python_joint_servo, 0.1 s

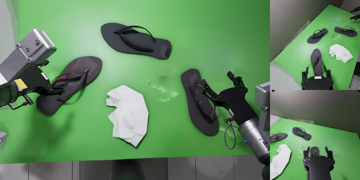R joints -43 18 13 -127 12 31 17, 338 -246 156, 77 22 -60, 27 -96 -1, 70. L joints -25 71 54 -117 -50 47 -13, 356 197 147, 28 -36 -89, -79 -61 0, 69. Camera 302 32 689, 2 -9 -100, -1 -100 9
right.servo_j([-0.752, 0.307, 0.225, -2.224, 0.201, 0.547, 0.291])
right.gripper.move(0.070)
left.servo_j([-0.444, 1.239, 0.940, -2.046, -0.870, 0.816, -0.233])
left.gripper.move(0.069)

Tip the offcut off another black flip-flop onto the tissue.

right.servo_j([-0.942, 0.311, 0.271, -2.144, 0.184, 0.314, 0.354])
left.servo_j([-0.447, 1.250, 0.934, -2.054, -0.876, 0.816, -0.237])
left.gripper.move(0.070)
